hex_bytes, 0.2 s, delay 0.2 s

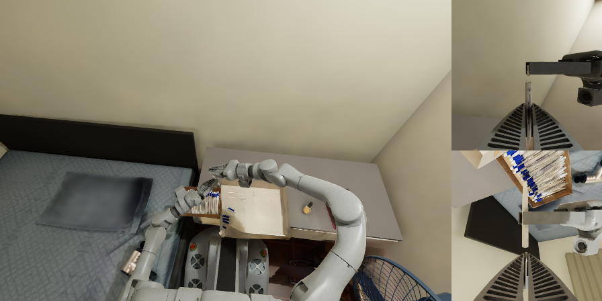R -60 986 650, -78 52 36, -46 -7 -89, 3. L -40 1053 631, 78 -20 59, 44 -49 -75, 9. Camera 1295, 1 78 62, 100 -1 0

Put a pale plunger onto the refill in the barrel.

820803802800800800FFF800800800800800800F97
